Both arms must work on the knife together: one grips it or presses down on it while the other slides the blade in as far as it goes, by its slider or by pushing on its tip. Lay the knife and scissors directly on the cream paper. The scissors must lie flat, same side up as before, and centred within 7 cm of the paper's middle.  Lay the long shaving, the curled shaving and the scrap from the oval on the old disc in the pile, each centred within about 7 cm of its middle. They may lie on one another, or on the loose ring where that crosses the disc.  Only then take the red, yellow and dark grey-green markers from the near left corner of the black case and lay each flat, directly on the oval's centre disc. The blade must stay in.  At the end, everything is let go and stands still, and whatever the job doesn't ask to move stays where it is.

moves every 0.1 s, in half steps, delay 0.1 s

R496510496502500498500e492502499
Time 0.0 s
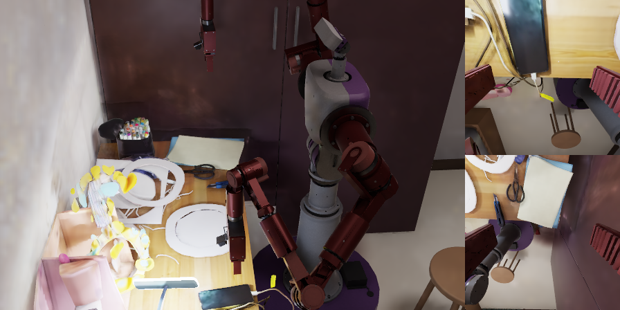C535 R482723715500600500489500599092e569631695 L505792524501600500493500600092e552775475

R485532493507500495500e472506493
R474566478511498491500e445512489
R469600461515498487500e421520485
R471628443516496483500e403530483
R479654428514494483500e387542484
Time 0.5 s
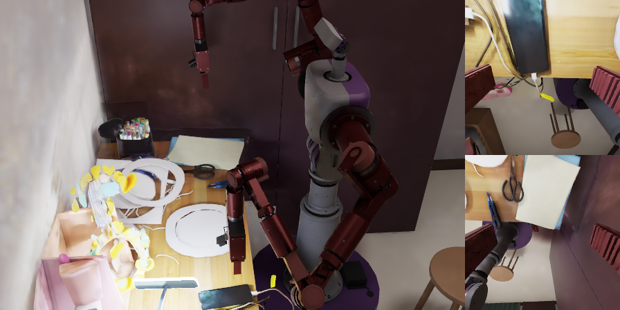C535 R478741707509599507488494599092e556634694 L505792524501600500493500600092e552775475

R492670415510494483500e383554483
R507678402506492482500e379568481
R528682392501494484500e383578483
R545672386497496486500e393584484
R559654385493496485500e405588485
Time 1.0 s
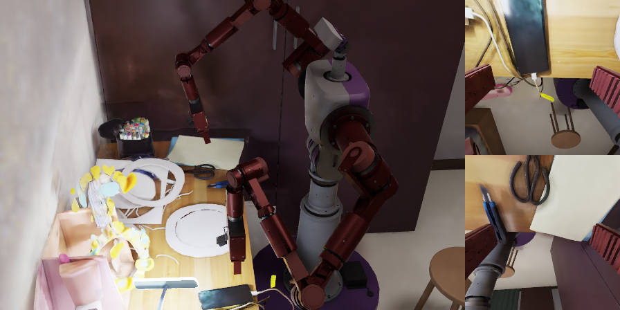C535 R480787680524596512484492598092e526650690 L505792524501600500493500600092e552775475

R562632395493500487500e421584489
R561604407493502489500e437574490
R549574430493500491500e457558492
R528542462496500496500e476534494
R507516489e492512495
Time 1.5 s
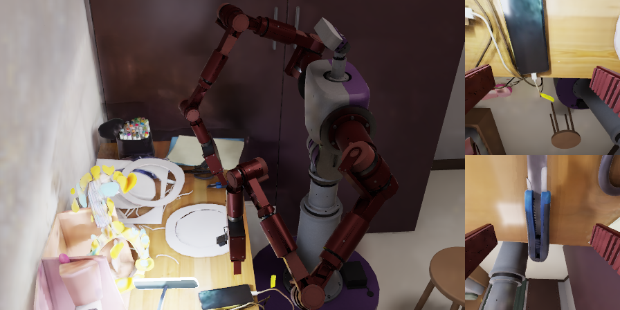C535 R496815656535594505485501599092e508668688 L505792524501600500493500600092e552775475

R496502502
R494500503
R494500503
R494500503
R494500503
R496500502
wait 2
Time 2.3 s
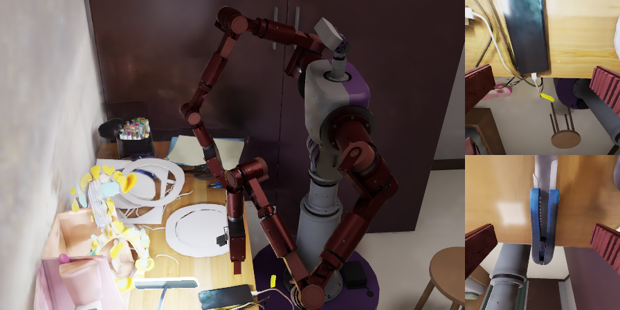C535 R496816655535594505484501599092e507670688 L505792524501600500493500600092e552774475

hold
R498506502500500500483 L500500500500500500488
R498510502498502498483 L500498500500500500488
R498512500498502498478 L500498500500500500483e505466470
R498512500500502500482 L500498500500500500486e508456461
R500512500500502500489e484512519 L500498498500500500483
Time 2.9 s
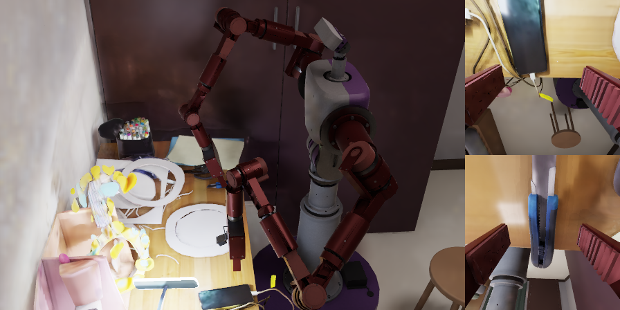C535 R495818655535594504485501599064e506671689 L505792524501600501494499600071e552772472

R500512500500502500493e480512522 L500500500500500500487
R500510500 L500500500500500500495e504468474
R500508500 Le507460470
R500506500
R500506500
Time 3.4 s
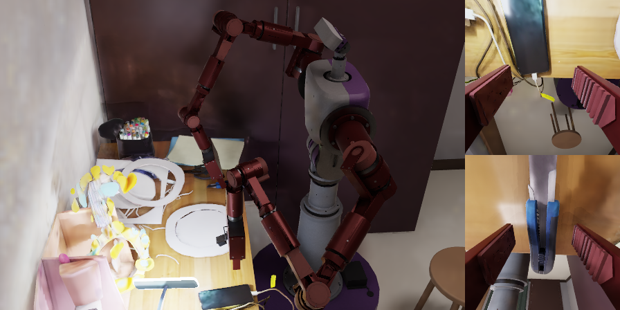C535 R495820655535594504486501599056e503673691 L505792524501600500494500600057e554766468

R500506500e489510515
R500506500e486510517 Le506468478
R500506500 Le504468478
R500506500
R500506500
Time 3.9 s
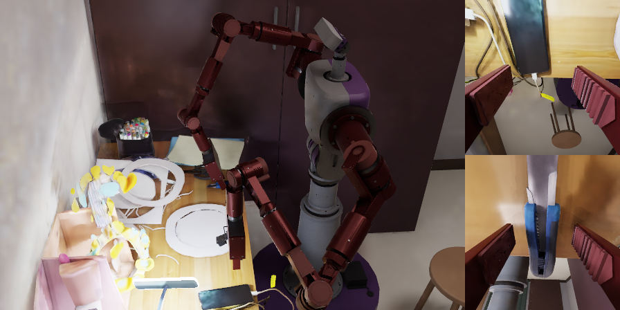C535 R495822655535594504486501599056e501675693 L505792524501600500494500600056e554763465

R500504500
R498504500
R500506500e489508513 Le503480488
Re488508517 Le503480488
R500502500
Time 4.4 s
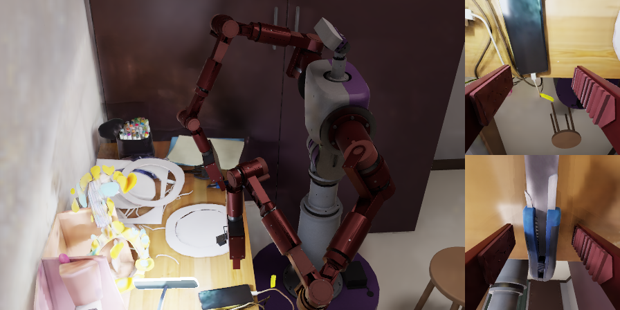C535 R495823655535594504486501599056e500677694 L505792524501600500494500600056e554761464

R500504500
R500506500
R500504500
R500504500500500500460
R500502500500500500460
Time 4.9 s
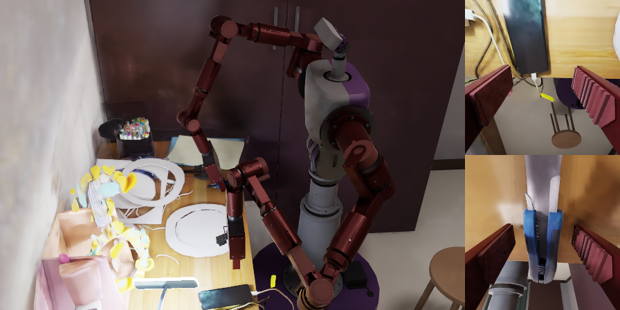C535 R495824655535594504486501599045e499678695 L505792524501600500494500600056e554760464

R500500500500500500466e493504509
R500500500500500500469e493504509
R500500500500500500469
R500500500500500500469
hold
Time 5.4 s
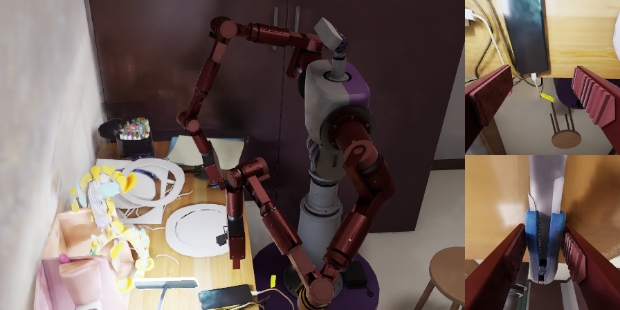C535 R495824655535594504487501599032e499678696 L505792524501600500494500600056e554760464

hold
hold
hold
L496504518e489504509
L482518563502498502500e461512533
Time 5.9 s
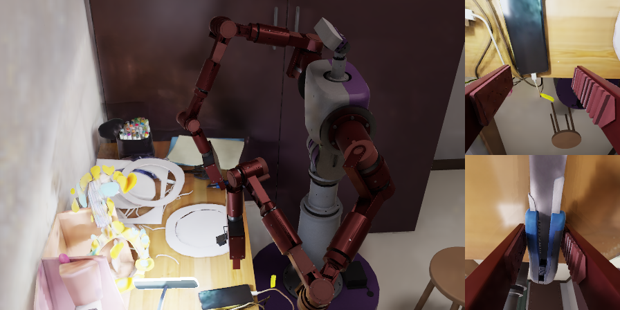C535 R495824655535594504486501599032e499678696 L505792525501600500493500600056e553761466

L471534620503498506500e432522562
L470542672505500511500e409528594
L481542707507504513500e399528619
L500536721507504513500e403522636
L518526721509506513500e414516643
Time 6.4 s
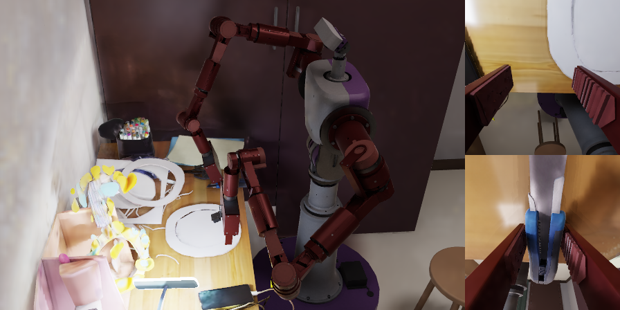C535 R495824655535594504486501599032e499678696 L499802565493600505492495600056e535766485

L534518700511508513500e433508632
L538510654509506511500e456502606
L530504593505504507500e476500566
L511500535e492500525
L501500506
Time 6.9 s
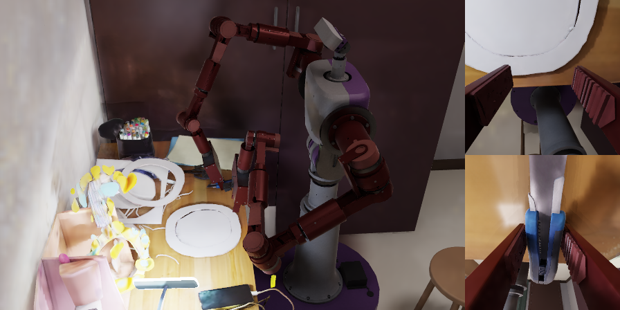C535 R495824655535594504486501599032e499678696 L506805604485598512496487599056e520768513

hold
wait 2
L497506534502502502500e492498521
L489520616507506509500e475490576
L492534696512510517500e466482633
L504536733516514524500e471472660
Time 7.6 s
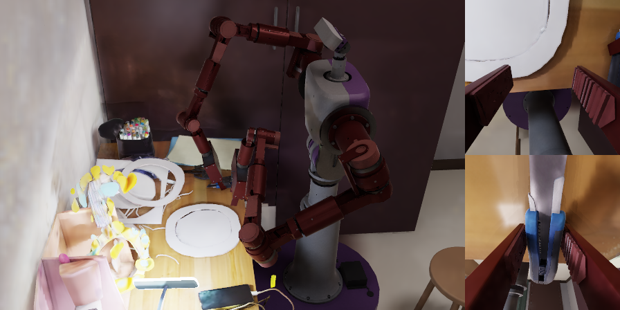C535 R495824655535594504486501599032e499678696 L504808621480597516499483599056e517766523

L516530716514516523500e486470653
L515518640508512517500e497478602
L511506557503506508500e500490540
L503502510
hold
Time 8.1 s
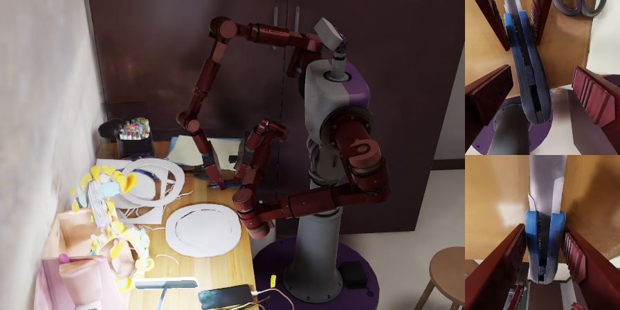C535 R495824655535594504486501599032e499678696 L506814659469591527511475596056e514761550

hold
hold
L494502499502500500460
L488504499502500498460
L488506497500500498466
L490506497500500500479
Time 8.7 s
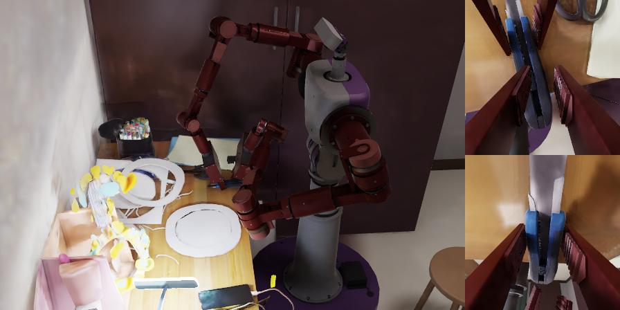C535 R495824655535594504486501599032e499678696 L505814658469591527511475596011e514761549

L490506499
L490506499
L492504497
L496502498e494488495
L498504500e494488497
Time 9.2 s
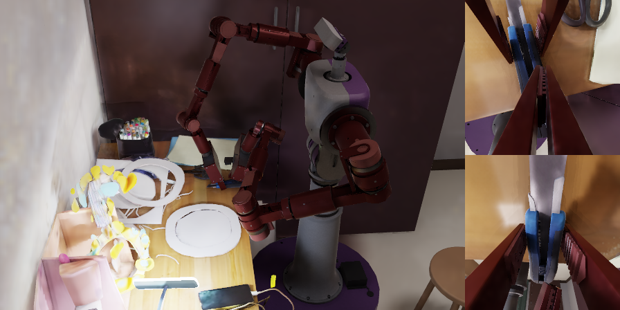C535 R495824655535594504486501599032e499678696 L502815658469591528511475596000e514761548

L500506500
L500506500
L500506500
L500506500
L500506500
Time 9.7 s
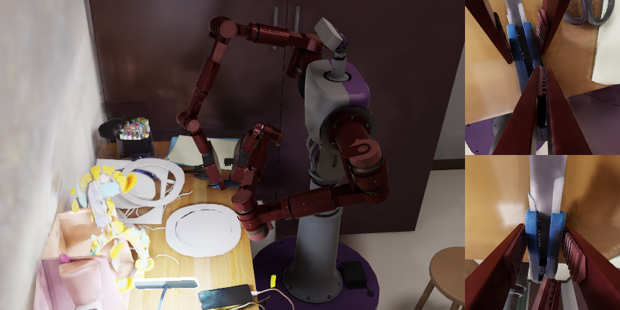C535 R495824655535594504486501599032e499678696 L502816658469591528511475596000e513760548

hold
L500504500
L500504500
L500504500
L500504500
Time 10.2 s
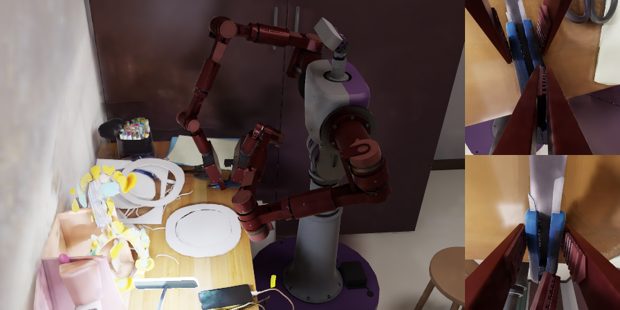C535 R495824655535594504486501599032e499678696 L502818658469591528511475596000e513761548

L500504500e494490497
L500504500e494490497
L500504500
L500504500
L500506500
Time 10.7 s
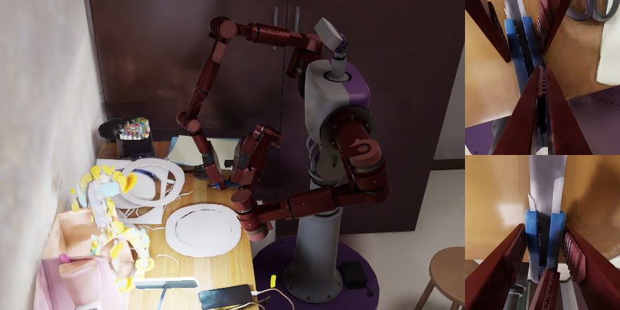C535 R495824655535594504486501599032e499678696 L502818658469591528511474596000e513760548

L500504498
L500502498
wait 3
L502502500
L504502500
L510502501
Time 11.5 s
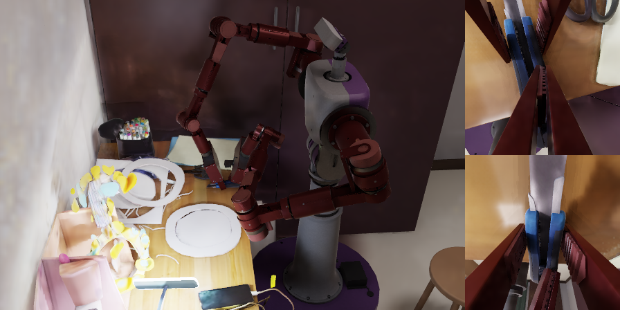C535 R495824655535594504486501599032e498678696 L502818659468591528511474596000e513760548

L518502502
L522502502
L524504502
L524504502
L524502502
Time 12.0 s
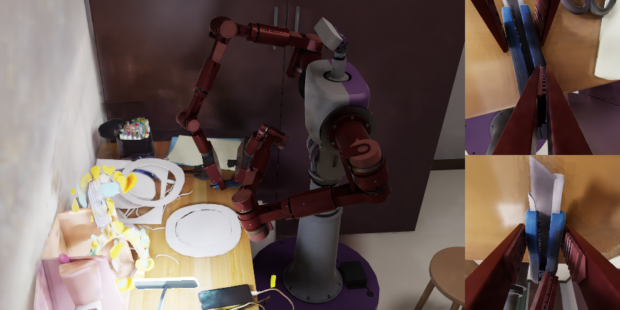C535 R495824655535594504486501599032e498678696 L506818659467590528511474596000e513761549

L514504501
L512504499
L518502500
L516502501
L514504501
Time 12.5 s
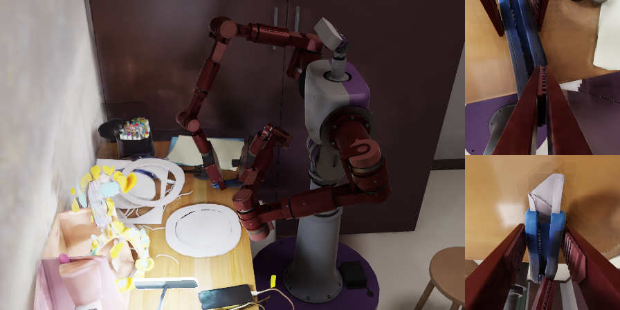C535 R495824655535594504486501599032e498678696 L509818659468590528511474596000e514761550

L516504501
L516504501
L514504499
L510502499
L508504501
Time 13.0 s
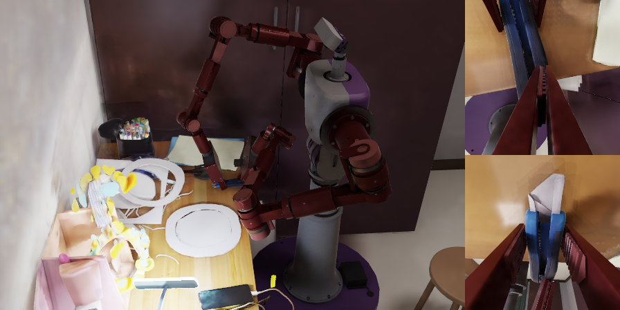C535 R496824655535594504486501599032e498678696 L511818659467590528511474596000e514762551

L506494501
L506482499
L506478501
L502476500
L502486500
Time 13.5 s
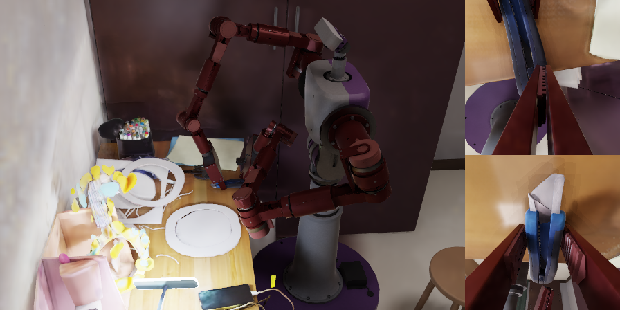C535 R495824655535594504486501599032e498678696 L514816659469591527511475596000e514761552

L502496500
hold
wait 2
R500490500 L502488502500502500514
R500478500 L506478503500502500508
R500474500 L508474501
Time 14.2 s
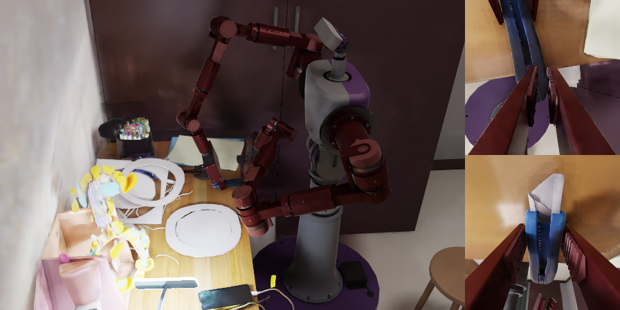C535 R495823655534594504486501599032e499677696 L514813660469591527511475596008e513760552

R500474500 L506474501
R500474500 L506474501500500500510
R500474500 L508474501500500500510
R500484500 L504486502500500500508
R502496500 L500496502500500500505
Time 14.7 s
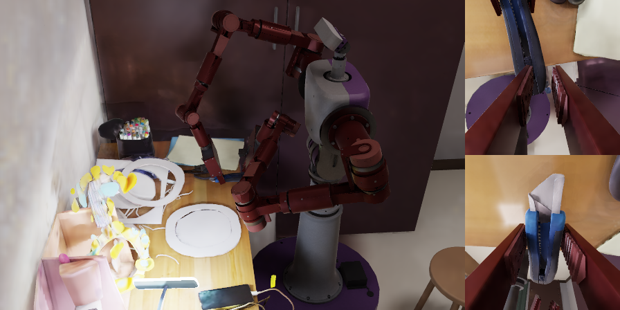C535 R494817655534594504486501599032e501673697 L516807660469591528511475596018e513757554

hold
hold
hold
R491500515e500498504
R467502555e496496518
R440502605502502500490e493496535
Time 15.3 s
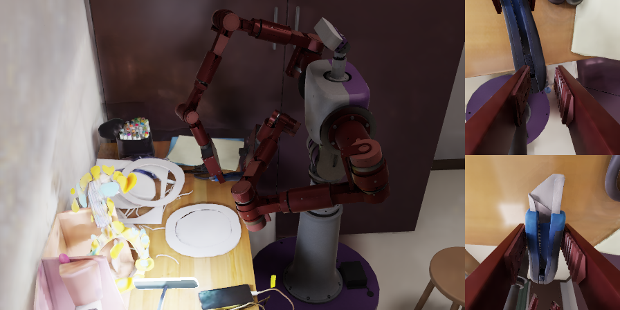C535 R493817658535594504486501599032e501672699 L516806660469591528512475596021e513757554

R426500648504504500490e491494551
R421498679504506500490e492494562
R428492692502508500490e494494566
R442488689500508500490e496494566
R460486669498506500490e498496560
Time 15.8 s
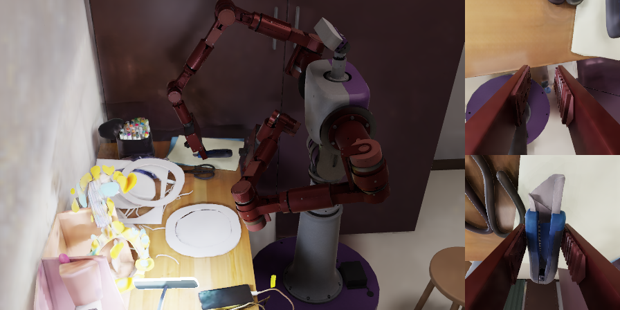C535 R475816701535594504489500599032e499670712 L516806660469591528512475596021e513757554

R477488634e500496548
R488492581e501498528
R495496530e501498510
hold
hold
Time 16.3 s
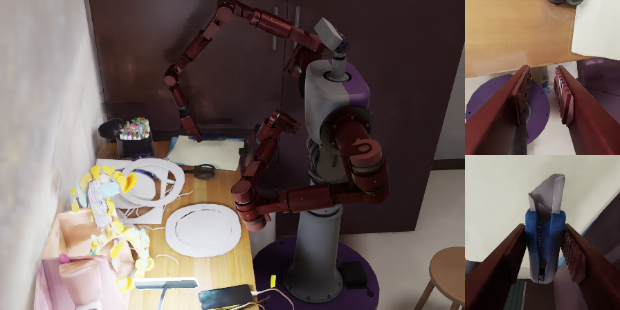C535 R470814725535594503491500600032e499670722 L516806660469591528512475596021e513757554

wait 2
R500510500
R500520500
R500522500
R502522500
R502520500
